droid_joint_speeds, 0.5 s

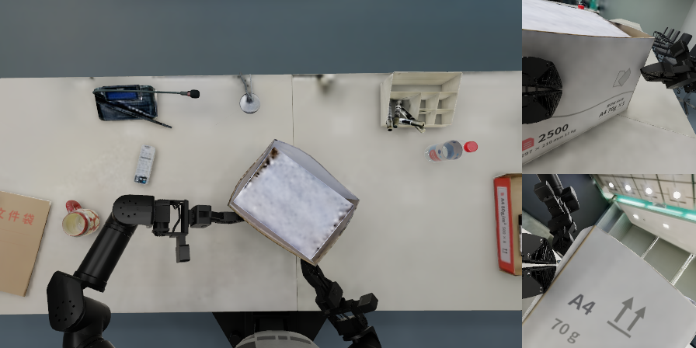R joints 18 -49 68 -102 -76 -58 27, 232 -91 143, 81 58 7, 40 -45 -80, 0. L joints -52 53 -75 -71 -36 -65 -2, 363 96 143, -8 -89 -45, -28 45 -85, 0. Camera 474 30 1172, 3 1 -100, 0 -100 -1

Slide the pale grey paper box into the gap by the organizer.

[-0.04, -0.08, -0.02, -0.02, -0.07, 0.05, 0.05, 1.00, 0.01, 0.01, 0.00, -0.07, 0.06, 0.09, -0.07, 1.00]
